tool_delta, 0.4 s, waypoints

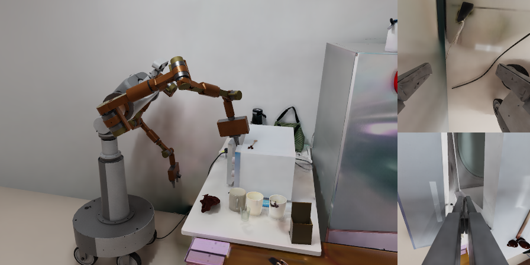R 211 709 1750, 26 97 1, 92 -24 -30, 0. L -183 1323 2450, 10 99 0, -21 2 -98, 84. Base. Camera 954, 0 34 94, 100 0 0

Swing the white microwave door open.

R499479501500499505500 L500500500
